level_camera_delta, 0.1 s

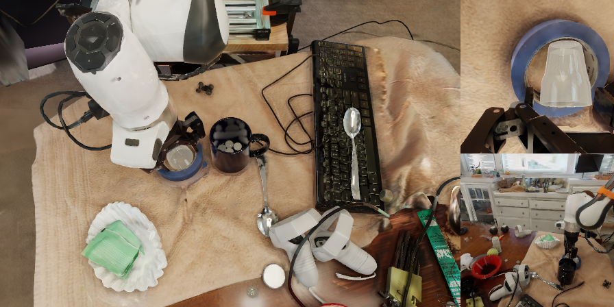R -99 594 292, 14 99 6, 82 -15 56, 67. Camera 641, 1 89 45, 100 -1 0

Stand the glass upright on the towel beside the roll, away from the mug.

R500500500500500500461
